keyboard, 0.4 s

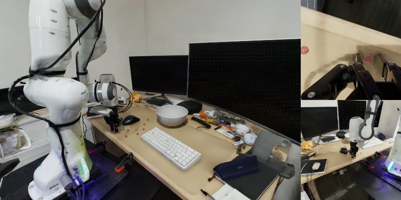R -242 488 835, 0 100 0, -86 0 51, 31. Camera 503, -1 34 94, 100 4 0

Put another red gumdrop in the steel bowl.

> x31
